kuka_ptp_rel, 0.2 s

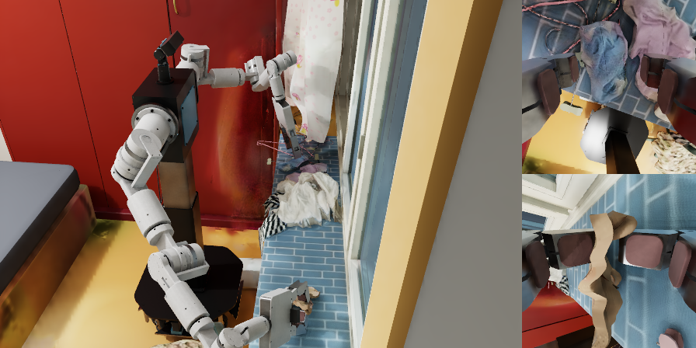R joints 147 -45 94 12 -104 96 -37, 587 -588 51, 45 73 -51, 0 -57 -82, 4. L joints 9 59 134 96 -70 -124 106, 500 322 86, 25 2 -97, 36 -93 7, 102. Camera 532 -1624 1276, -8 82 -56, 100 10 0

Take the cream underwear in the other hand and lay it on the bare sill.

R: PTP_REL {A1 -0.32, A2 0.32, A3 -0.15, A4 1.06, A5 -0.01, A6 0.18, A7 0.52}
R: GRIP(27.0)
L: PTP_REL {A1 1.64, A2 -0.86, A3 0.76, A4 0.57, A5 0.88, A6 1.93, A7 0.56}
L: GRIP(101.4)
